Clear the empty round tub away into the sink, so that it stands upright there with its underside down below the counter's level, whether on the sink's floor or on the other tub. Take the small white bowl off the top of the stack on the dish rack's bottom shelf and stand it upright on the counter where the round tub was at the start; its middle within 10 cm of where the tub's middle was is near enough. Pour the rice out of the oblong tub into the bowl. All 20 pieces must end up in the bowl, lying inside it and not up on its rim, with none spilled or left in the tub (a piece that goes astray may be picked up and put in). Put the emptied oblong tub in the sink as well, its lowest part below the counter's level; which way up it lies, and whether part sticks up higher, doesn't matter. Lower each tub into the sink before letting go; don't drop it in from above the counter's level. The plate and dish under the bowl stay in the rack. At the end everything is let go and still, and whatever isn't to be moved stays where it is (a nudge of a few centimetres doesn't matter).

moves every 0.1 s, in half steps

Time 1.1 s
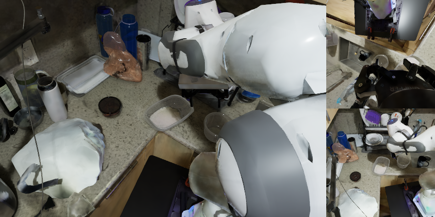C550 R555648378526595486406529520088e549543275

R521518508503500505460
R545536517504498511460
R563550523505498516460
R578560526504496519464
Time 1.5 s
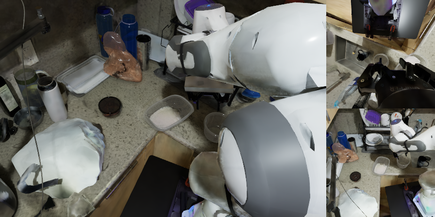C550 R560652380522597488405524521062e550542276

R582562528506496518473
R580560529506494518482
R580560529505494516491
R580560529505494516500
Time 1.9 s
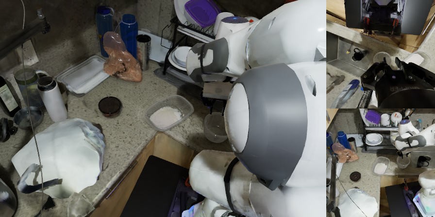C550 R569660383513599491403515521039e552540282

R578560530505494516500
R578560530505494516500
R578562530506494518500
R578562530506494518500
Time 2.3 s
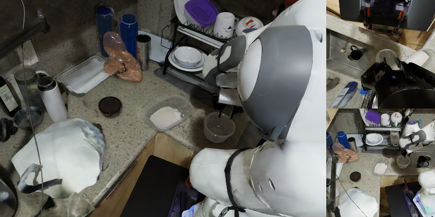C550 R581670387505600495402506519039e557538294

R578562533507494519500
R577560536507496519500
R572556539506496518500
R556542532504496514500
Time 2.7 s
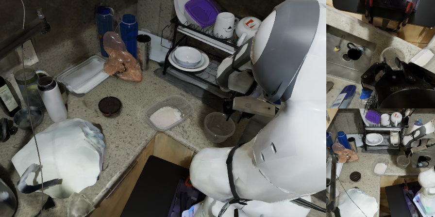C550 R590677390497600498402497518039e563538304

R549536531503496512500
R542530528503496510500
R540526528505498509500
R538522524505498509500
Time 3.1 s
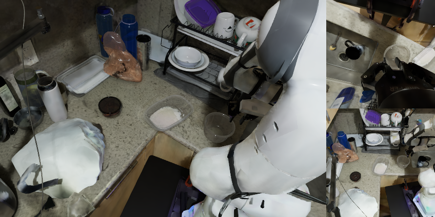C550 R597683393492600500402492517039e568539313

R534520522504498507500
R530516519504498507500
R527514519503498505500
R526512517503498505500
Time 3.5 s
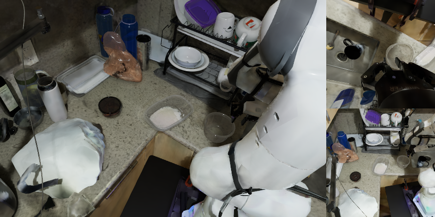C550 R599686394489599500402489516039e570540317

R525510515503498505500
R525510515503498505500
R522506513
R518504510
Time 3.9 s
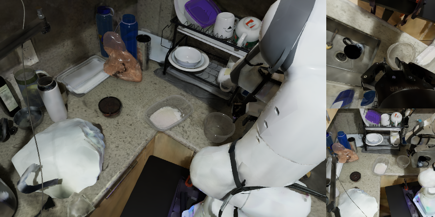C550 R601687395487599501402487516039e571541319

R512500509
R510498508
R510498508
R510498508
